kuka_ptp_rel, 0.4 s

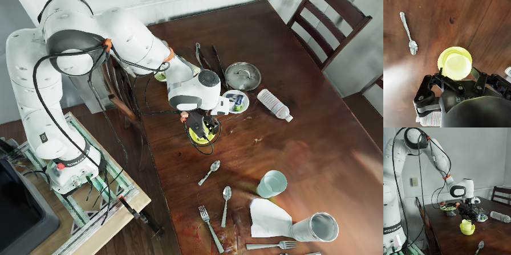R joints -16 21 -12 -133 13 154 -32, 461 -252 78, 1 0 -100, 9 100 0, 88. Camera 47 -571 1066, 33 32 -89, 71 -70 2

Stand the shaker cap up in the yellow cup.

PTP_REL {A1 5.43, A2 -6.66, A3 3.12, A4 0.30, A5 -5.03, A6 -6.26, A7 5.14}
GRIP(88.6)
